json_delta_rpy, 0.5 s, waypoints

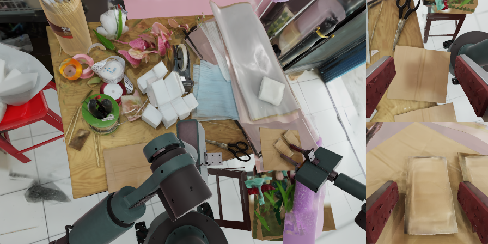R 377 -350 37, 70 33 -64, 42 -91 -1, 50. L 413 30 183, -11 -50 -86, -98 21 0, 50. Camera 407 221 721, 21 -28 -94, -24 -94 23

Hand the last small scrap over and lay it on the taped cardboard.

{"right": {"position": {"x": 3.9, "y": 27.8, "z": 30.0}, "rotation": {"roll": -0.6, "pitch": 0.1, "yaw": -0.5}}, "left": {"position": {"x": -0.1, "y": 0.0, "z": 0.1}, "rotation": {"roll": -0.2, "pitch": -0.2, "yaw": 0.0}, "grip": 0.55}}
